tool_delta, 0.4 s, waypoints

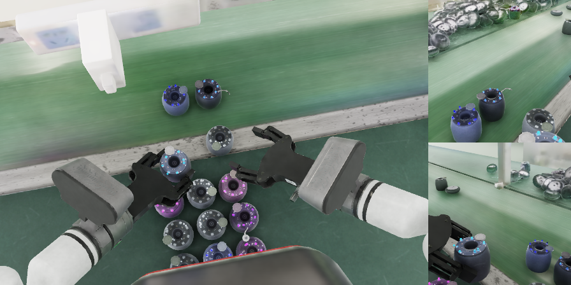R 58 679 190, -70 53 47, 56 0 83, 64. L -68 688 163, 48 59 64, 80 0 -60, 51. Camera 783, 0 96 29, 100 0 0

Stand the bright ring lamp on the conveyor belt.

R473459463502502498501 L504441524503501498490
